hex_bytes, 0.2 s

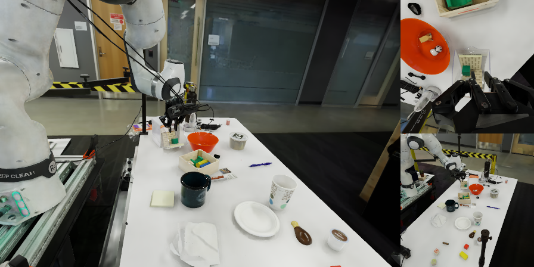R -103 393 912, -1 96 27, -84 14 -53, 24. Camera 531, 4 40 91, 100 -9 0

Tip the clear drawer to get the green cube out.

7BA83B7FC78977581FB70
